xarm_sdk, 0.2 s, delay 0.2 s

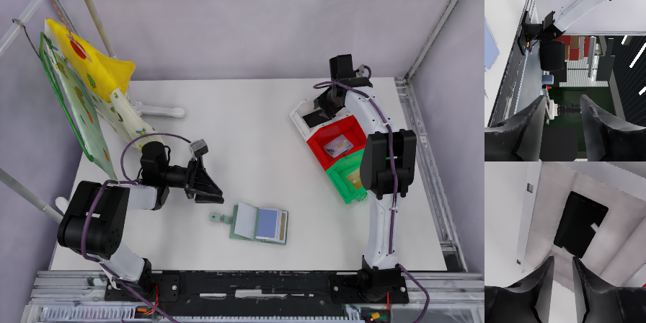R 549 -221 75, 51 0 -86, -66 -64 -39, 21. L 209 92 162, -13 -99 -1, 0 -1 100, 39. Camera -134 2 972, 48 3 -88, 1 -100 -3
right.set_servo_cartesian([548.7, -221.1, 74.8, -155.6, -19.3, -54.3])
right.set_gripper_position(212)
left.set_servo_cartesian([209.0, 91.8, 162.3, 90.4, 0.0, -7.3])
left.set_gripper_position(389)

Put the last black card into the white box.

right.set_servo_cartesian([509.4, -229.7, 171.9, -155.1, -19.6, -54.4])
right.set_gripper_position(498)
left.set_servo_cartesian([209.1, 91.6, 162.3, 90.5, 0.0, -7.3])
left.set_gripper_position(397)
